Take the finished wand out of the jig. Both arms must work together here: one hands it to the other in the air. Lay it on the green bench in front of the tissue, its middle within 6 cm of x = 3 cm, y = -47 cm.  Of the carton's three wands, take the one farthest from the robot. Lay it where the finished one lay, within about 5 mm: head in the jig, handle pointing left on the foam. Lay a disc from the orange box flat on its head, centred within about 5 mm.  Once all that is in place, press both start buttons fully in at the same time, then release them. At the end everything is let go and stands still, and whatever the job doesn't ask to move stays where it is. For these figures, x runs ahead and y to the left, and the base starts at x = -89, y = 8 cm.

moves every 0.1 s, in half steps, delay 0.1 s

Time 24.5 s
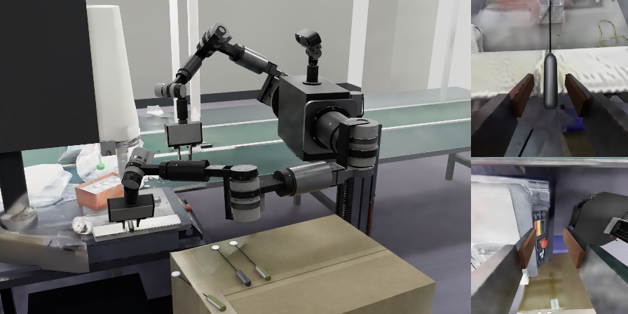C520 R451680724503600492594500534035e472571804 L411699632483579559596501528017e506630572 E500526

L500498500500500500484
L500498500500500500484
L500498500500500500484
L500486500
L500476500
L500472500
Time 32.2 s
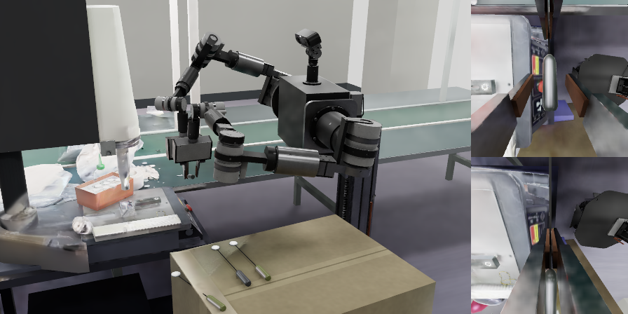C520 R451693723503600492594500534002e466583804 L457684706490595530595500532040e497615606 E500526

hold
L501488496
L504476493
L504472493
L502472492
L502472492
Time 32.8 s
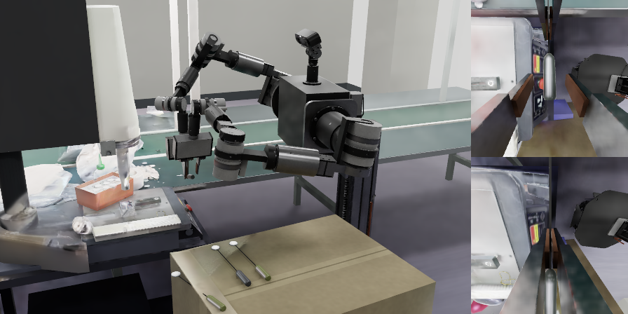C520 R451693723503600492594500533003e466583804 L458679704490595530595500532040e497613605 E500526

L502474492
L501482494
L500492498
hold
hold
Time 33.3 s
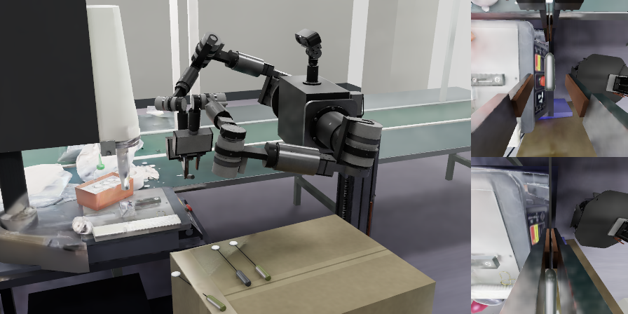C520 R451693723503600492594500533003e466582804 L458675703490595530595500532040e497611604 E500526

hold
R496504509e500498502
R488518532504494503498e503490505
R477534563509486506498e505482507
R468546591513482509498e508474512
R458550620514480511498e511466516
R451546645517480509498e515460519
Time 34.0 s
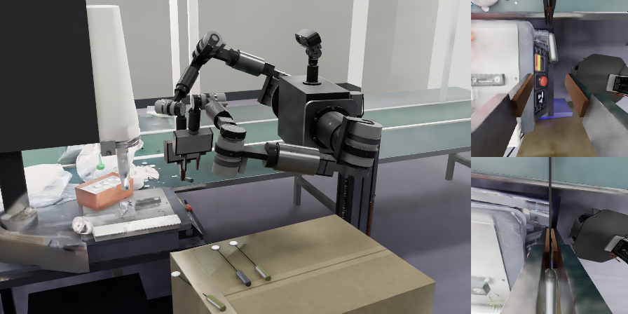C520 R444703743497600500589503546003e468577807 L458675703490595530595500532040e497611604 E500526

R448538661518482510498e517458518
R448528671518482510498e519458518
R454514672519486508498e519460518
R460502663517490507498e518464514
R468494641515492507498e516468511
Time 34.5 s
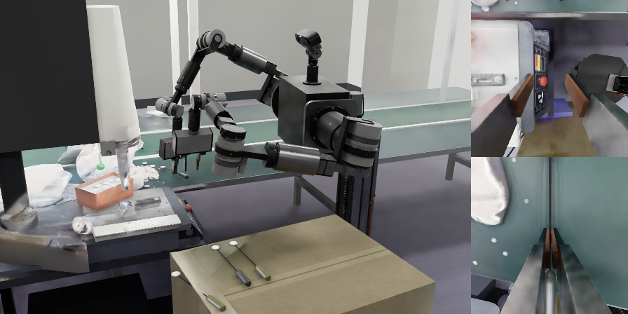C520 R431710789487598515580501560003e472567811 L458675703490595530595500532040e497611604 E500526

R479490608511494506498e513476509
R488492561506496503498e507486505
R496496522e502494500
R499498504
hold
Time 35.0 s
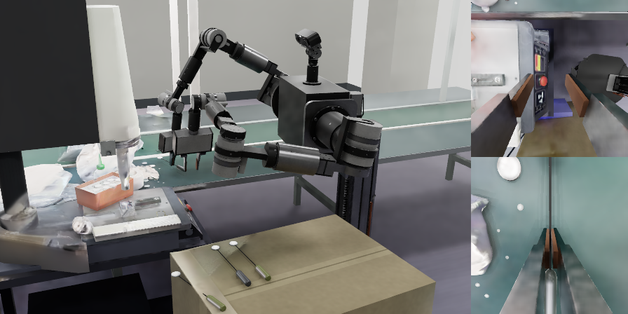C520 R427709804484597520578500562003e474564812 L458675703490595530595500532040e497611604 E500526

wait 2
R500506500
R500514502
R498518502
R498518500
R500510500502500500534
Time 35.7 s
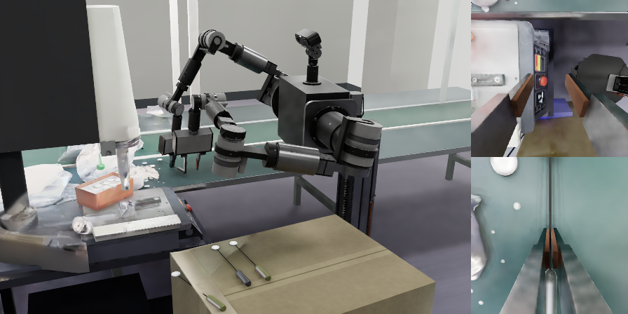C520 R427712804484597520578500563003e473565812 L458675703490595530595500532040e497611604 E500526

R500500500502500500534
R500498500500500500515e496500511
Re495500513
hold
hold
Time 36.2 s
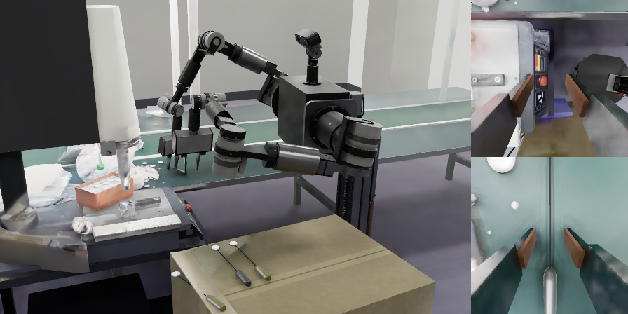C520 R427713804484597520578500562036e472566812 L458675703490595530595500532040e497611604 E500526

hold
hold
R500488498
R500476498
R500470498
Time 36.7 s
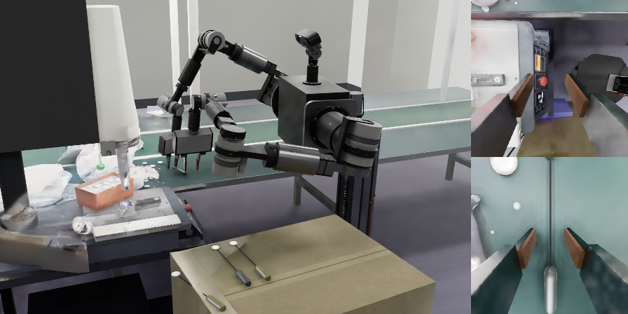C520 R427710804484597520578500563036e473565813 L458675703490595530595500532040e497611604 E500526

R501470496
R501472496
R500472498
R500472498
R501472496
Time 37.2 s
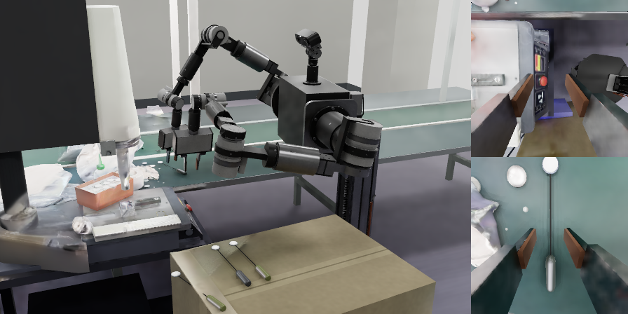C520 R427703803484597520578500563036e477560815 L458675703490595530595500532040e497611604 E500526

R501472496
R500472498e509486518
R500472498e508486520
R499472496
R499472496
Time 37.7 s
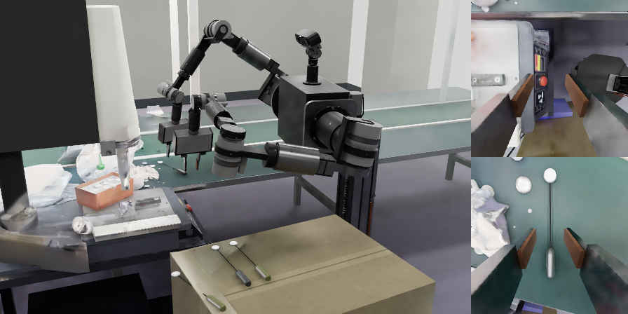C520 R428695803484597521578500563036e480556818 L458675703490595530595500532040e497611604 E500526

R501472496
R501472496
R501472496
R500484498
R498496500
